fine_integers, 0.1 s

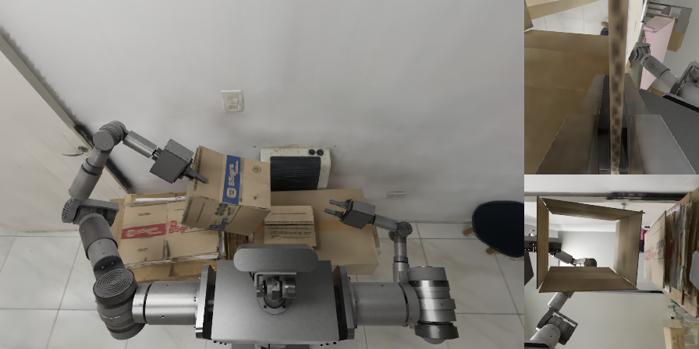R 405 -239 314, 30 95 5, 2 5 -100, 80. L 380 231 578, -27 -79 -54, 3 -57 82, 2. Camera -109 17 1438, 51 2 -86, 1 -100 -2
40503,-23855,31444,-15059,2302,-2432,8000,38012,23113,57778,21606,-1183,-3150,226

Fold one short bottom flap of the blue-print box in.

40483,-23852,31427,-15062,2298,-2436,8000,37856,23165,57687,21603,-1484,-2869,0
